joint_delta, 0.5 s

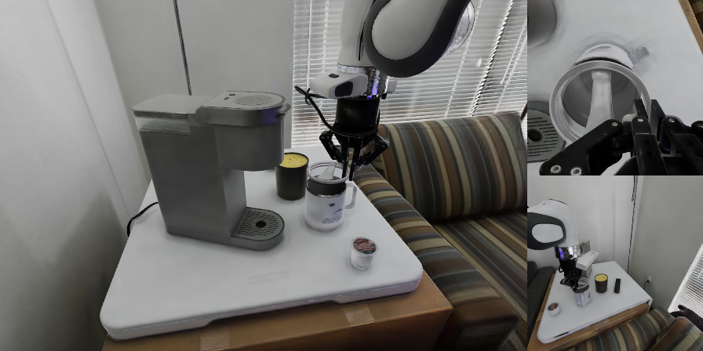R joints -6 29 8 -120 -6 148 -108, 582 21 139, 0 0 -100, -92 -39 0, 10. Camera 325 479 434, 65 -57 -51, -67 -74 -4

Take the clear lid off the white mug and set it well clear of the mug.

R458523483539512484505490
